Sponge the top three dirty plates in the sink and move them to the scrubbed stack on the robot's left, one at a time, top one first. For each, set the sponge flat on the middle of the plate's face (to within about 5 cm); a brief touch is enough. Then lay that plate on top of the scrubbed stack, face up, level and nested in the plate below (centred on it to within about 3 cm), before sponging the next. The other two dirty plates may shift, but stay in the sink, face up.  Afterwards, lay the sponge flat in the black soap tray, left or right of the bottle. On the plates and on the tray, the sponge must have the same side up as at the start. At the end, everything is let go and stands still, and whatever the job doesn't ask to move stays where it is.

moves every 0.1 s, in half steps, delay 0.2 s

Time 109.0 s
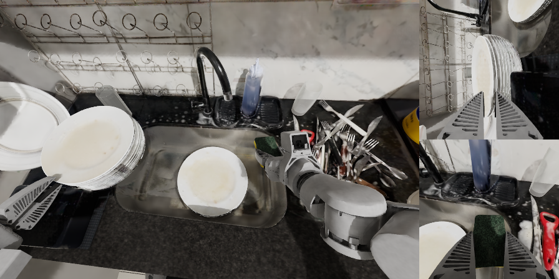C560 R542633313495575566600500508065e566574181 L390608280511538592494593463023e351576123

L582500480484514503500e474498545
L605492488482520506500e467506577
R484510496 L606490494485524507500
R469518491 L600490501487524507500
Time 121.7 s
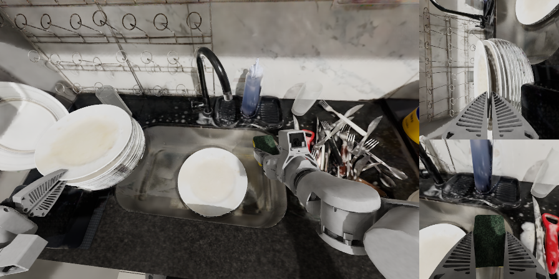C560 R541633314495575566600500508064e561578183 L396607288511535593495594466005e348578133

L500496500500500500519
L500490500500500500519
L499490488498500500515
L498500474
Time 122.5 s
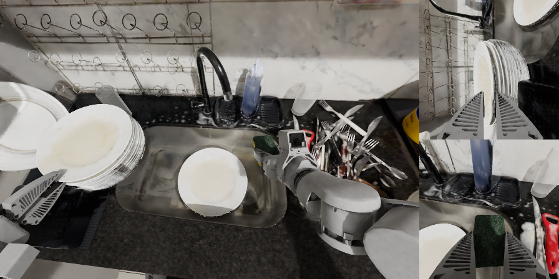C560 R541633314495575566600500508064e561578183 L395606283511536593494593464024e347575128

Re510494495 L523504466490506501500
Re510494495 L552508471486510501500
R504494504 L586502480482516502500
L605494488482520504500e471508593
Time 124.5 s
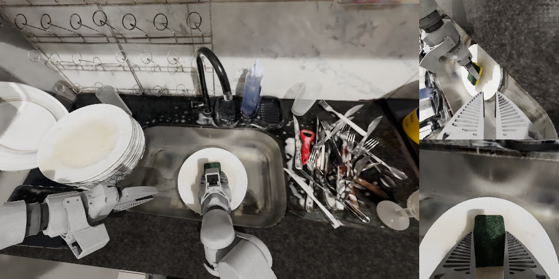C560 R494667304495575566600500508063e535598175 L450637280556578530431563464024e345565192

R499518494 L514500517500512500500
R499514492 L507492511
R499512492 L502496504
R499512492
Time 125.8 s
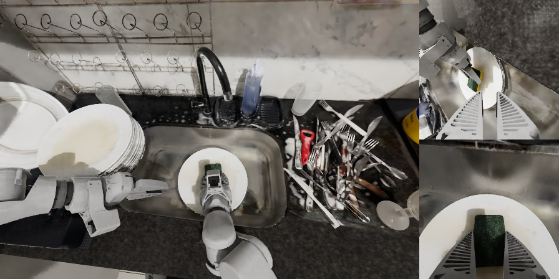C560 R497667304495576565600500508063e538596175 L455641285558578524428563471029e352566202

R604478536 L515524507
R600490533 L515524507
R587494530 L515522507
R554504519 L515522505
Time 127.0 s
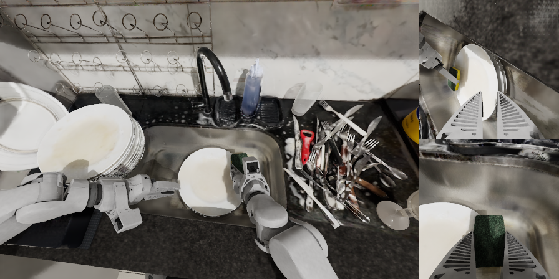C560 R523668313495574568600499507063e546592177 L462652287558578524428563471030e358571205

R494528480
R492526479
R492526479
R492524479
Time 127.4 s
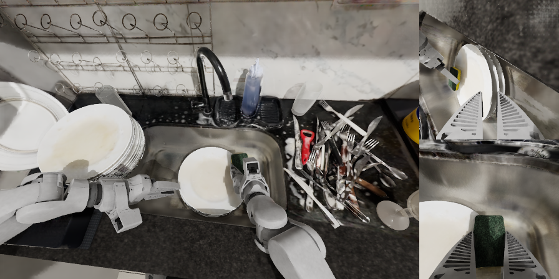C560 R523668314496573568600499507063e546592177 L462652287558578524428563471030e359571205

R492524479
R492526479
R492526479
R494524478 L510508503
R494524478 L519516506502500498500
R492526479 L523522508
R492526479 L521528506
R494524478 L523528506
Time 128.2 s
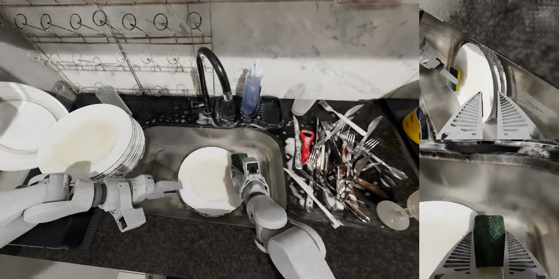C560 R523668314496573568600499507063e546592177 L464655288558577525428563472030e361572206

R494524478 L521528508
R492526479 L519526508
R492526479 L517522506
R494524478 L510512503
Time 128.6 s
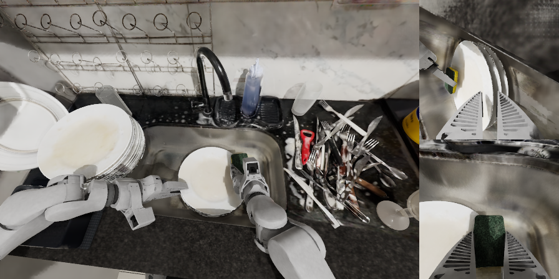C560 R523668314496573568600499507063e546592177 L468661289558577525428563472030e364574208

R494526478 L504504500
R494526476
R494526476
R494526478
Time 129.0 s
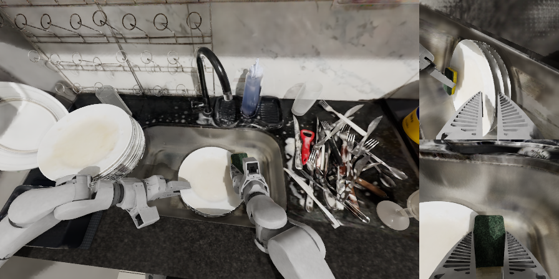C560 R523668314496573568600499507063e546592177 L469662290558577525428564472030e366574209

R494526478
R494526476
R494526476
R494526478 L500502498500500500470
R494526478 L500502498500500498470
R494526478 L502498500500500498484
R492524479 L502498500500498498484
R492524479 L502498500498498498484
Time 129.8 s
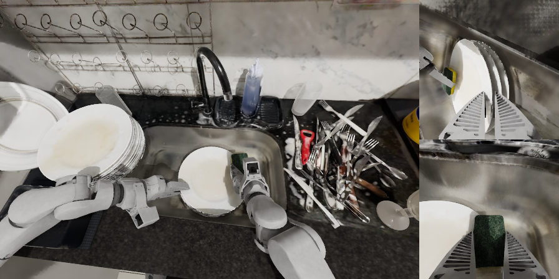C560 R523668314496573568600499507063e546592177 L469663290558577525428564472017e366574209

R492512481 L502488500501500494490
R495500484 L502478500503500490490
R495484492 L502468500505500485485
R496466502 L500464498506500483487
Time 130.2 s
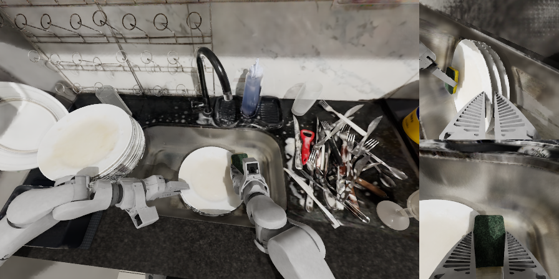C560 R523669312496574567600499507063e546592177 L470660290561575526431567473014e365574208

R510438503 L500462498506500481488
R524412504 L500464496506500481490
R547400508 L498466496506500483492
R557400507 L496468496506500483494
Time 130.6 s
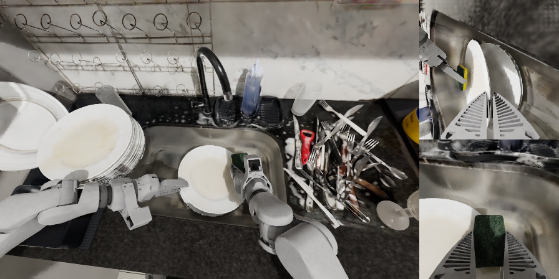C560 R525658312495575565600500508063e550589179 L471652291571564530440577477007e360574204

R565402508 L496470496505500485495
R565406508 L500470498505500485496
R549428507 L504476500503500490495
R533448507 L502488502
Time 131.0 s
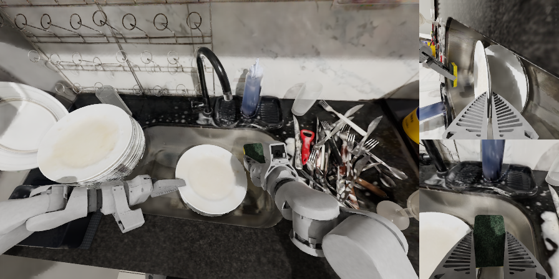C560 R537640313495575565600500508063e556583181 L470647290577556532448583480005e357574201

R513472505 L500492502
R502486504 L500490504
R498494502 L502490504
R498494502 L502490504
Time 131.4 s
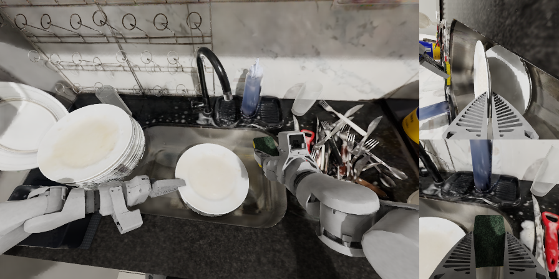C560 R541634314495575566600499508063e559580182 L470646290577555532449583480005e357574200

R498494502 L502492502
R498494502 L502494502
R498496500 L502494502
hold
hold
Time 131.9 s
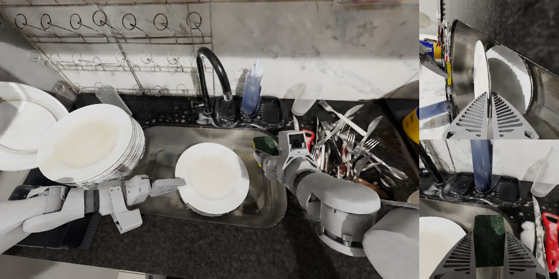C560 R540633314495575566600500508063e560580182 L470645290577554532449584480005e356574200

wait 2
L494482497504494496495
L487466493505490493495
L476442480505484487495
L467424473506478483495
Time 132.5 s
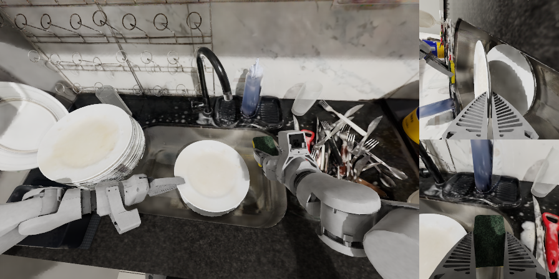C560 R540633314495575566600500508063e560580182 L469640291578551537453586481005e353573195

L463416469509474485495
L463422465505472487495
L463416467503468490495
L461416470503468492495
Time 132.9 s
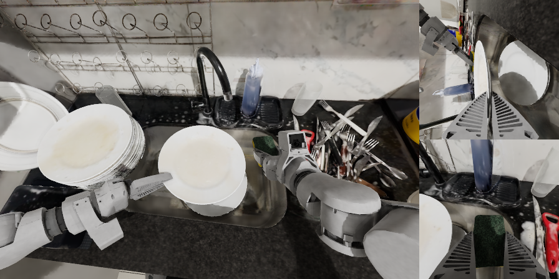C560 R540633314495575566600500508063e560580182 L462619288575538554467592480005e344572179

L455428472501468494495
L448436477502466496495e495508422
L430452486502466498495e499510426
L421464491500466496495
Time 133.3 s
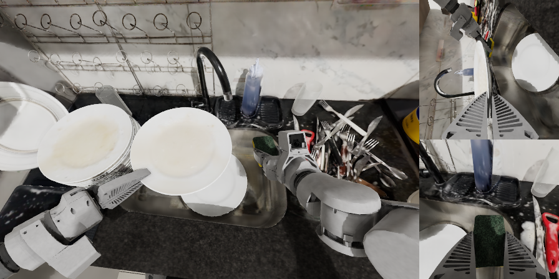C560 R540633314495575566600500508063e560580182 L452600285561532572477595477005e339570163

L403488499498466498495
L392500502498466498495
L382512505496466500495
L382516505496466502495e498488458
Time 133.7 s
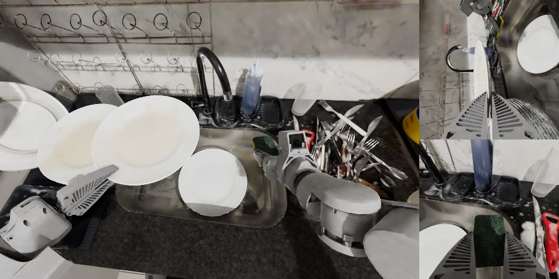C560 R540633314495575566600500508063e560580182 L433594285543531585485595473005e339571150

L380516507496466502495e497488466
L380512509498466502495
L392516508498470502495
L404522507498476502495
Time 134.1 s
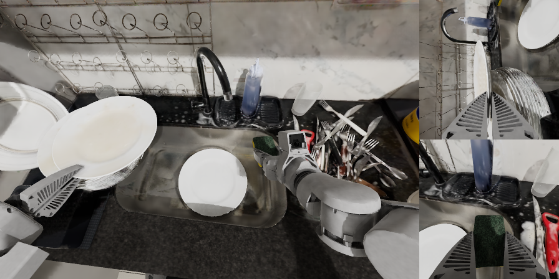C560 R540633314495575566600500508063e560580182 L409596287522533592492594468005e339569142

L436532506498486502495
L462540504498494502495
L484532500e496492496
L494522499e496494500
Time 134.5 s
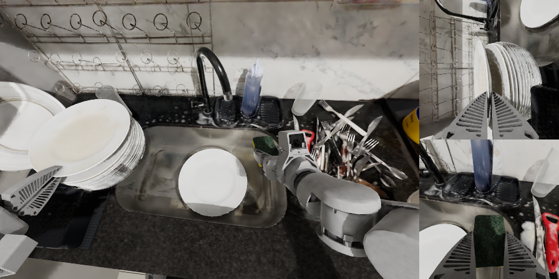C560 R540633314495575566600500508063e560580182 L396602289512535593495594466005e340570139

L496510498
L496506498
L496504498
L496504500
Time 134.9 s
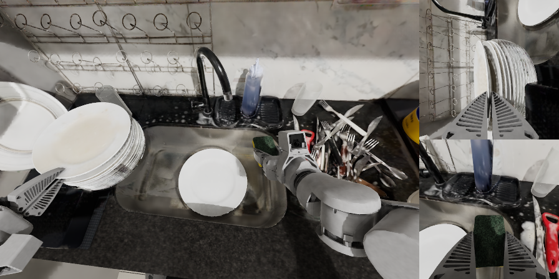C560 R540633314495575566600500508063e560580182 L396604289512535593495594466005e340569138

L496506500
L496506498
L496504498
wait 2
L498496500500500500519
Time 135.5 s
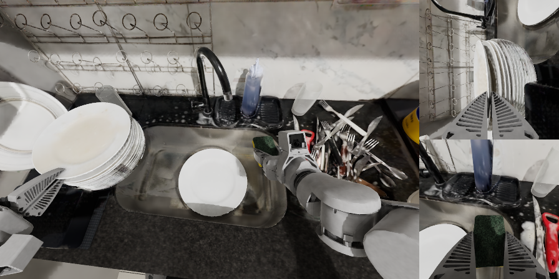C560 R540633314495575566600500508063e560580182 L395605288512534593495594466005e340569138

L500490500500500500519
R505486508 L501492488498500500515
R511472515 L500500478
R519450528 L499502470496500500500
R522436538e514458539 L499502464
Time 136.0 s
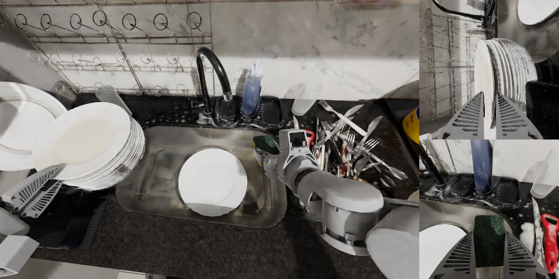C560 R541631315495575566600499508063e560578185 L395603287511535593494594465023e340568136

R521444556504502502500e506456546 L498502462496500498500
R531452571506506499500 L500504462
R528472586508508499500 L502502460496502498500
R517488595508508501500 L502500458
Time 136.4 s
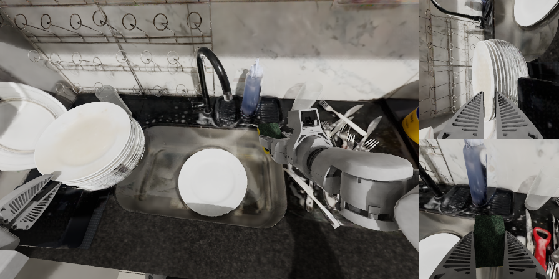C560 R546621324496575566600500507063e559571193 L393603280511537592494593464024e340564130

R513496593506508501500 L511492447
R510496589506506501500 L514482440e502460454
R508498582 L511484449e500464462
R505500576 L506492459
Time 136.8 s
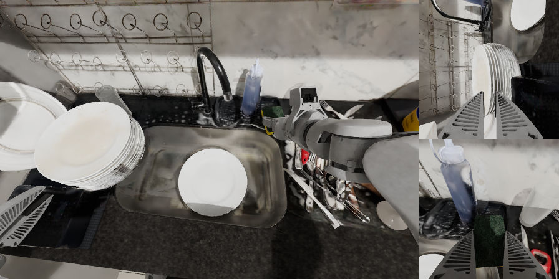C560 R549622342499572569600500502063e552566204 L394600271512537592494593463024e341560122

R504504566 L504496478
R501506558 L505500491
R500518538 L504500498
R496526524
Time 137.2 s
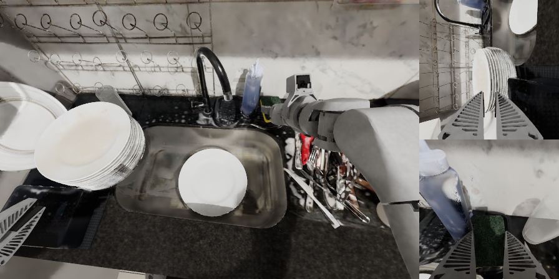C560 R551625354499572569600501501063e542560214 L395598266511538592494592462024e341555117

R499534512
R499532506
R500524504
R500518502
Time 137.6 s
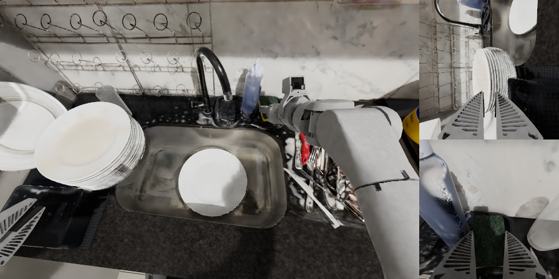C560 R550631357499572570600501501063e535558218 L395598266511538592494592462024e341555117

R500508502
R500504502
hold
hold
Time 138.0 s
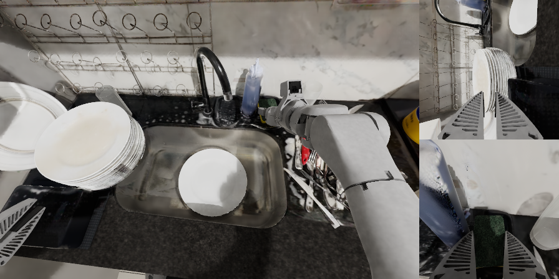C560 R550633357499571570600501501063e533558219 L395598266512538592494592462024e341555117

hold
hold
hold
hold
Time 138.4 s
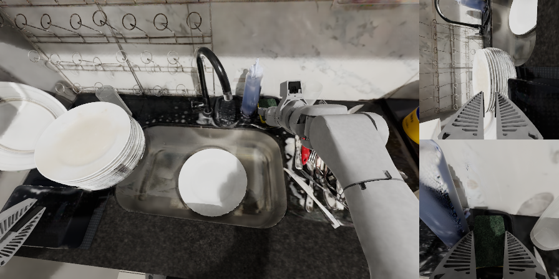C560 R550633357499571570600501501063e532557219 L395598266512538592494592462024e341555117

hold
R502500500500500498515
R504500500500500500515
R503488492500500500509
R502476484
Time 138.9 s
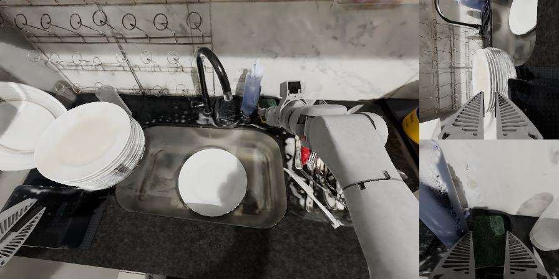C560 R550633357499571570600500501071e533558218 L395598266512538592494592462024e341555117

R501468466
R500464454
R500458438
R499458428
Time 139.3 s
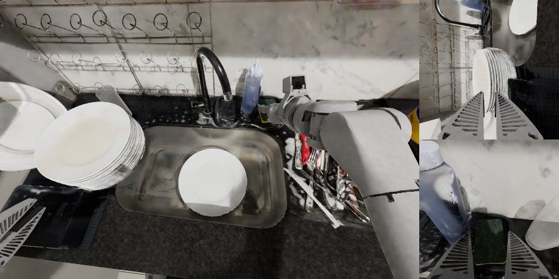C560 R550624353499570571600500501075e543561212 L395598266512538592494592462024e341555117

R500470438
R499482452
R497494472
R499504486
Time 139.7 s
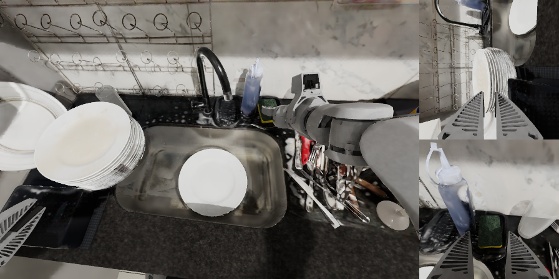C560 R550615343499571571600500501075e552565205 L395598266512538592494592462024e341555117

R497506494
R498504496
R498504496
R498504496
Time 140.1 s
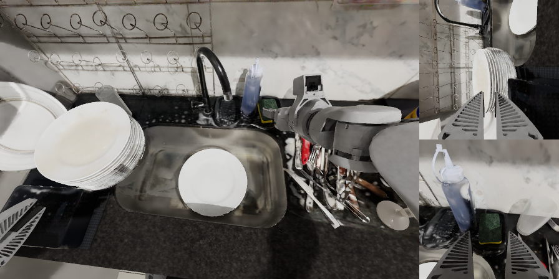C560 R550615342500571570600499501075e553565204 L395598266512538592494592462024e341555117

R498502496
hold
hold
hold
hold
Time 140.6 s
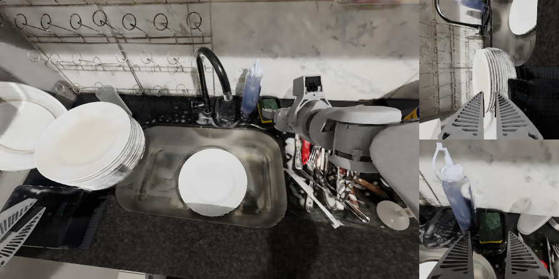C560 R550616341499571570600500501075e553565204 L395598266512538592494592462024e341555117

hold
hold
hold
hold
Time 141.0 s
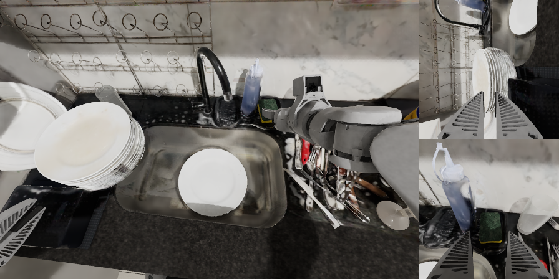C560 R550616341499571570600500501075e553566204 L395598266512538592494592462024e341555117

hold
hold
hold
hold
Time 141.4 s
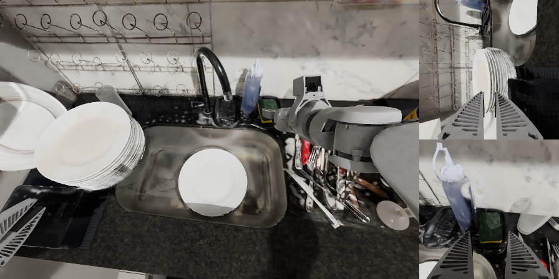C560 R550616341499571570600500501075e553566204 L395598266512538592494592462024e341555117

hold
